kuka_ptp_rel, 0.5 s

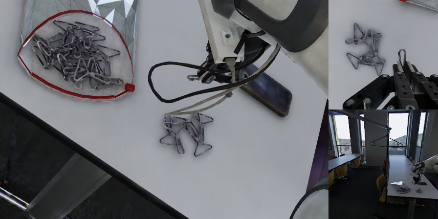R joints -14 48 -14 -79 13 125 62, 667 -305 95, -1 0 -100, 100 -5 -1, 9. Camera 302 210 696, 38 -52 -76, -22 -85 47

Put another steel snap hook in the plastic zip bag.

PTP_REL {A1 5.68, A2 -2.67, A3 -1.25, A4 -6.12, A5 1.59, A6 4.84, A7 17.42}
GRIP(0.0)
